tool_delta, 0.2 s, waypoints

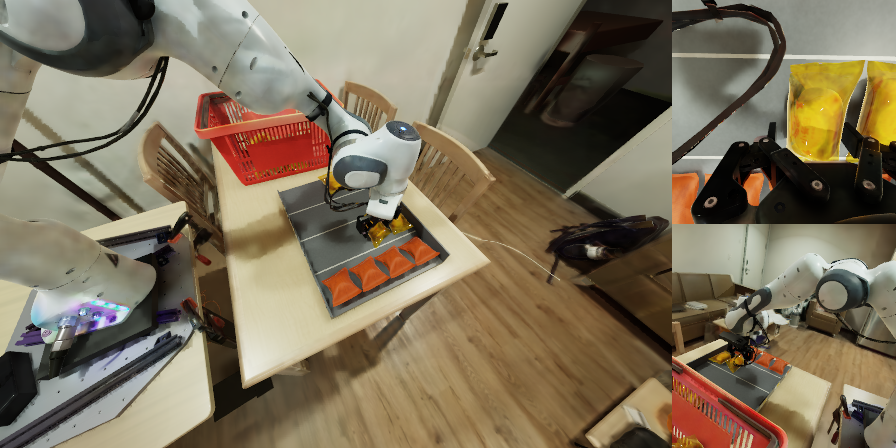R 124 541 384, -2 100 3, 90 0 44, 74. Camera 575, 0 80 61, 100 1 0

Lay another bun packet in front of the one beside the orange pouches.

R505509451489499500501
